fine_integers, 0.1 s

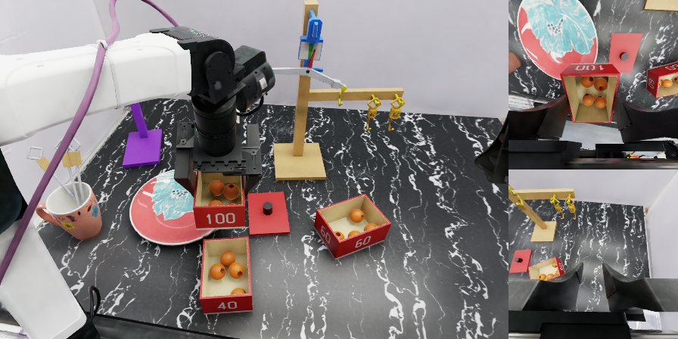R 334 -295 211, 92 13 -37, 14 -99 0, 42. L 272 143 148, 30 11 -95, 22 -97 -5, 82. Camera -106 12 552, 72 13 -68, 16 -99 -2
33441,-29518,21116,-25272,-1720,-17205,4237,27213,14260,14785,-30034,-3184,-4776,8196

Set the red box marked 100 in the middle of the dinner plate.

33433,-29518,21102,-25283,-1718,-17188,4218,30158,19547,13493,-30939,571,-5254,6626
